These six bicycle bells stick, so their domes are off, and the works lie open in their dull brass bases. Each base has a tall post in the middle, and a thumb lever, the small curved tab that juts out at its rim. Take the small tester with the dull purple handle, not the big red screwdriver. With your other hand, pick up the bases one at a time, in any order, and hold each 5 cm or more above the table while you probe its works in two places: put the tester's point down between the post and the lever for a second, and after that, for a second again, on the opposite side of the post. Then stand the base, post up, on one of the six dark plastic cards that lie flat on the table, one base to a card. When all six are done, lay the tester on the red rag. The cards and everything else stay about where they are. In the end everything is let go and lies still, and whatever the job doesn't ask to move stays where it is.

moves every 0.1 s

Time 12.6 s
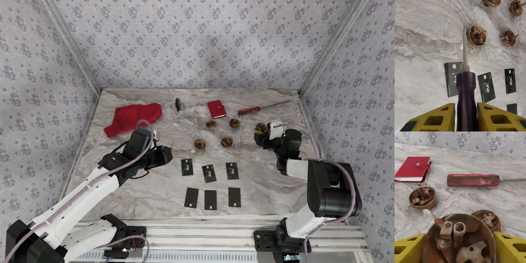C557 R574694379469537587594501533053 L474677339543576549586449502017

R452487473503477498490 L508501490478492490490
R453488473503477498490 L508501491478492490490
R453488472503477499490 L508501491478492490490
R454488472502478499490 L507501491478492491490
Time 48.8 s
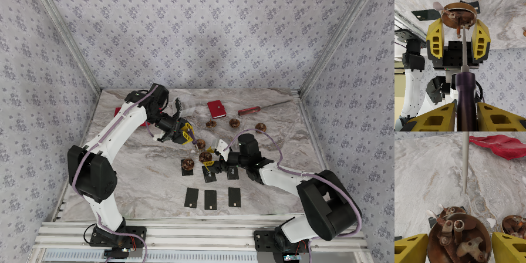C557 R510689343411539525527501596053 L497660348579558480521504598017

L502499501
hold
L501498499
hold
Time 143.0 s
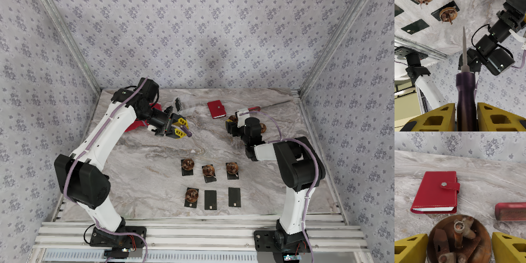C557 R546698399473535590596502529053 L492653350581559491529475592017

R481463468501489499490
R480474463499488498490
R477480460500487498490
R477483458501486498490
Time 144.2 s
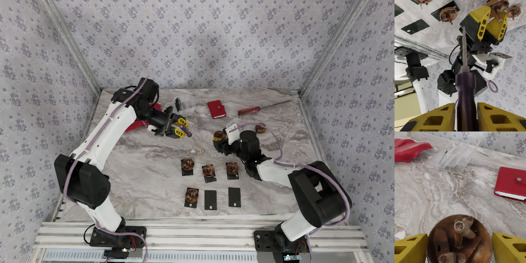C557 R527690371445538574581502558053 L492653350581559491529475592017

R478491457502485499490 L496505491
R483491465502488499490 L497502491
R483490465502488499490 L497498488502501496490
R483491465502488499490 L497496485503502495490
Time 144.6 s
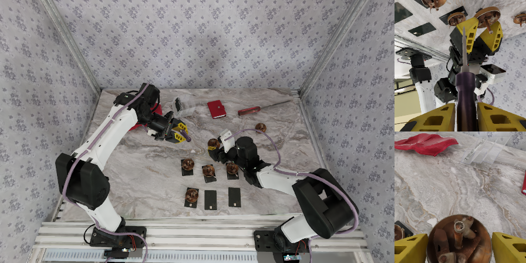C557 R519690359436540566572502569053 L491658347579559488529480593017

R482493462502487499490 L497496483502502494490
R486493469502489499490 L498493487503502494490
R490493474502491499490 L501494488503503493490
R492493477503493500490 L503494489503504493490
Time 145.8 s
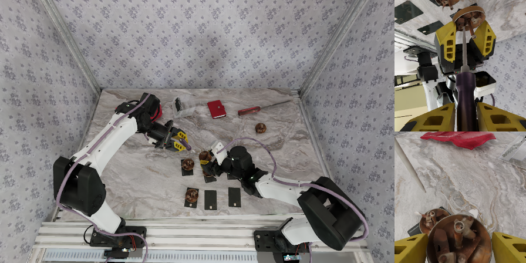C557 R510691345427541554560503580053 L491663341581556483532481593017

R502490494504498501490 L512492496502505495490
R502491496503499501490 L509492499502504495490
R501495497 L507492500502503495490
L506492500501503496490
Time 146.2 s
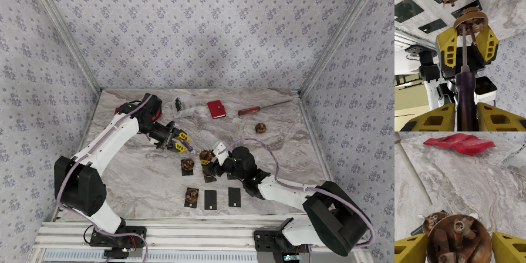C557 R510688345426539554559501581053 L493663341581556482534481592017

R500503499 L506492500502503496490
R500502499 L506492500502503496490
L505494499501502496490
L504495499500502497490
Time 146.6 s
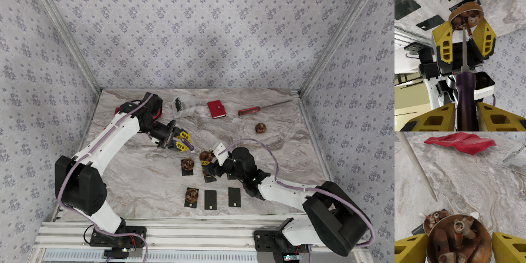C557 R510688344425539554559501581053 L494661341582554481535479591017

L502497500
hold
hold
hold
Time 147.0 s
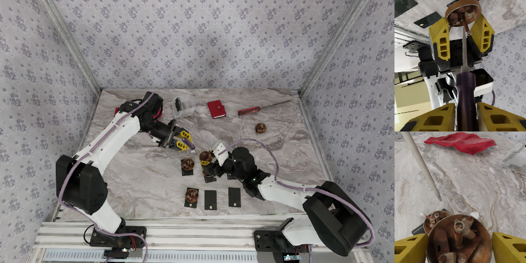C557 R510688344425539554559501581053 L494661341583553481535477591017

hold
L505504496499501501490
L510506493498503502490
L515511491497505502490
L515514493496505503490
L510511497497503502490
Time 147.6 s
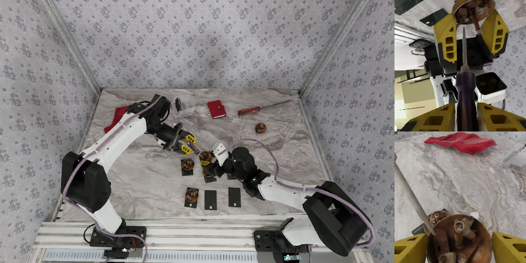C557 R510688344425539554559501581053 L499664338581553474541481589017

L507510501497501502490
L505508503498501502490
L506509504498500502490
L504508504
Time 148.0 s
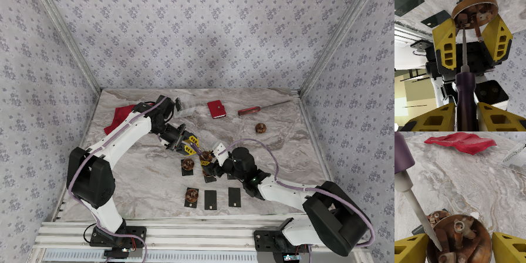C557 R510688344425539554559501581053 L501666338580553471543483589017

L503508503498500502490
L503508503498500502490
L503508503498500502490
L503508503
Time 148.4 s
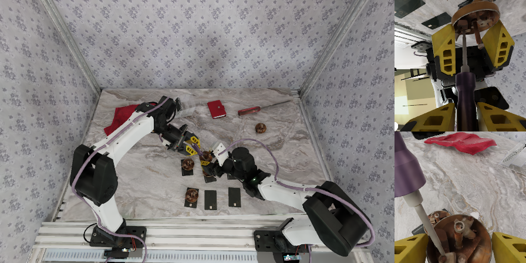C557 R510688344425539554559501581053 L502668339579553470544485589017

L503507503498500502490
L502506503
L501504502
L500503500
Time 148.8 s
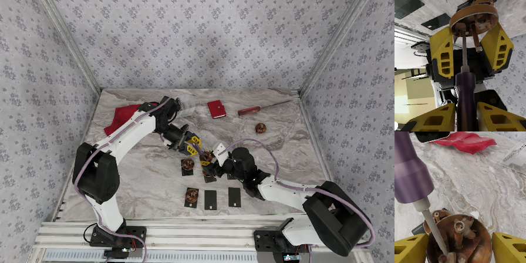C557 R510689344426540554559501581053 L503669339579553469544486589017

L500503500
L500503500
L500503500
L499503501
L499503501
L499503501
L499503501
L499502501
L499502501
L499502501
L499502501
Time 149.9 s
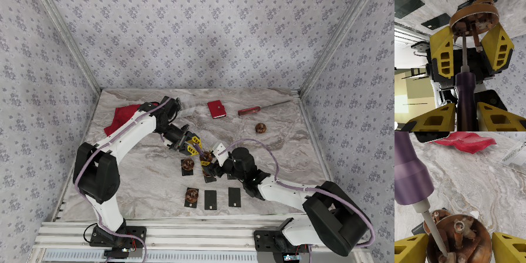C557 R511689344426540554559501581053 L503669340579553469544487589017

L499502500
L499502500
L499502500
L499502500
L499502500
L499502500
L499502500
L499502500
L499502500
L499502500
hold
L499501500
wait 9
L497492498503499499490
L494484496505499498490
L488477496507497497490
L483471496509496496490
L483472498507495495490
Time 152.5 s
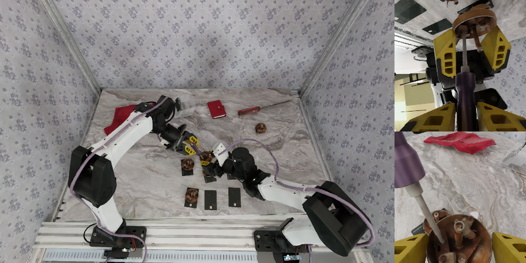C557 R510689344426539554559501581053 L500667340578557474542483589017

L487474499505496493490
L491479497503498493490
L493481496502498493490
L493480496502498493490
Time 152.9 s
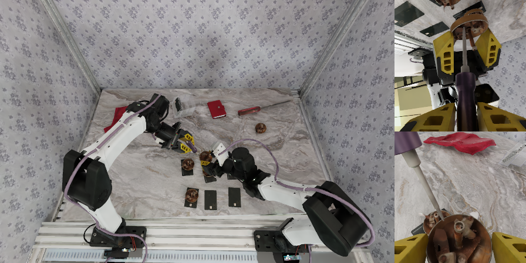C557 R510688344426539554559501581053 L496666341579558478538482591017

L494479496503498493490
L497478495503499493490
L499480494502500493490
L501481494502501493490
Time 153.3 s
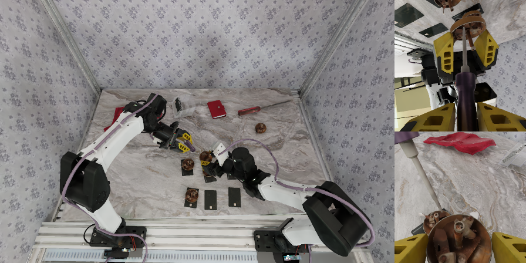C557 R510688344426539554559501581053 L495665341579558480537481591017

L501481494502501493490
L501481494502501493490
L501481494502501493490
L501482494501501493490
L501486495500501494490
L502492496499501495490
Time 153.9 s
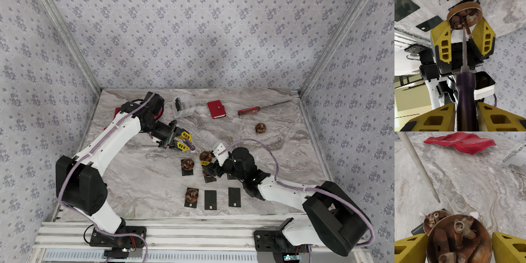C557 R510688344426539554559501581053 L495661341581555481536477590017

L502497498
hold
hold
hold
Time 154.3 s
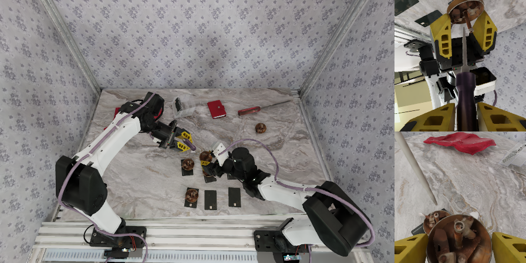C557 R510688344426539554559501581053 L495660340583553480536478591017

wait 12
L502505505
L504509509499500502490
L507514512498501502490
L509517515497501502490
L508513514
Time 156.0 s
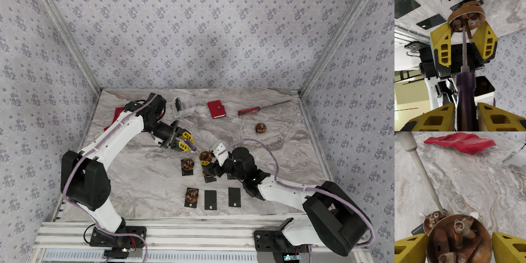C557 R510688344426539554559501581053 L496664342582553478536482591017

L508509511500501501490
L509506509500502501490
L510507510
L508507508
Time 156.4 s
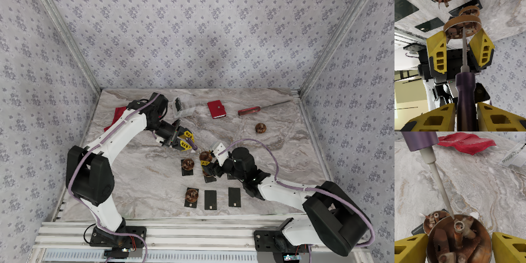C557 R510688344426539554559501581053 L497666344582553477536484592017

L508508505500502501490
L509507505500502501490
L510509506
L510509506500502501490
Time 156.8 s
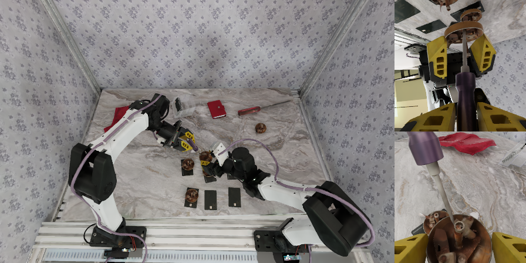C557 R510688344426539554559501581053 L497668344581553475537486592017

L508506505
L508503506
L507502506
L507502505
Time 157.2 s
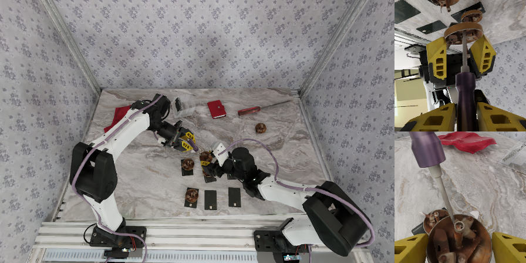C557 R510689344426540554559501581053 L498669344581553475537487592017

L507502505
L507502505
L506502504
L503502503
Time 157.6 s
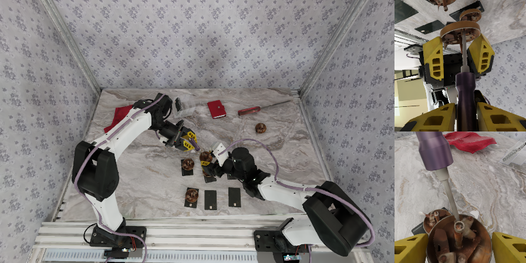C557 R511689344426540554559501581053 L499669345581553474538486591017

L501502502
L500502502
L500502501
hold
L500502501
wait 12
L499500500
hold
hold
hold
hold
hold
hold
hold
hold
hold
L498495499501500500490
L496489497503500499490
L493478494506499498490
L490467491509499497490
L486458493512497496490
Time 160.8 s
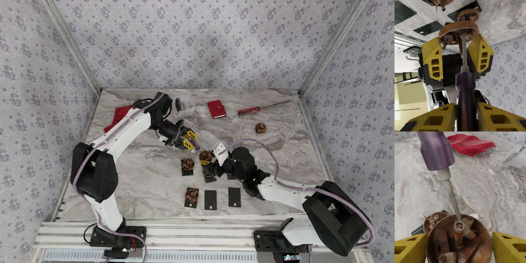C557 R510688344425538554559501581053 L499668345580555476538484591017

R501503500 L482452495512496494490
R503506494498497498490 L476455505509493494490
R503507489499495498490 L473461513507491494490
R505507478501489498490 L481469509504494495490
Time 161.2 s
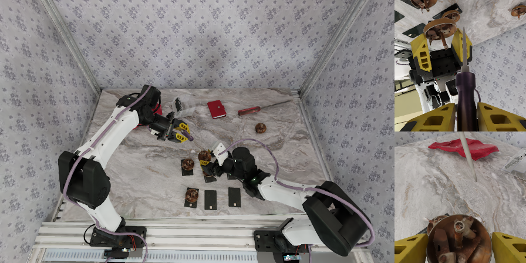C557 R509687344423536553557501582053 L493660349582555488531473591017

R507507468503484499490 L489475498502497495490
R509508457505479499490 L497478490501500495490
R510508453506476500490 L500479487500501495490
R509508451506474500490 L500479487500502495490
